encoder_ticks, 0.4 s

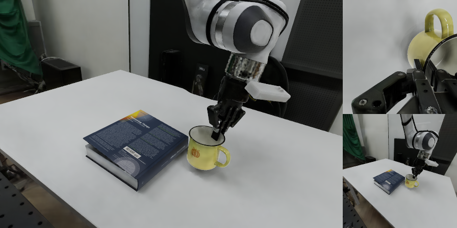R joints -17 43 0 -100 3 129 -85, 571 -167 101, -23 10 -97, -89 39 25, 9. Camera 75 -318 429, 75 46 -48, 56 -83 7
1855,2537,2050,914,2080,3510,1081,9

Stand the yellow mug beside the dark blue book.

1853,2533,2057,856,2044,3565,1014,0
